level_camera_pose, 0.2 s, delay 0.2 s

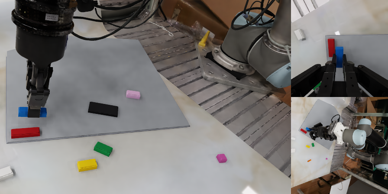R -112 380 386, -5 99 -11, -32 9 94, 15. Camera 427, 16 61 78, 97 -25 0
R472595346495599489468509594015

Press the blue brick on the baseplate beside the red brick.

R470595349494599487467511594000
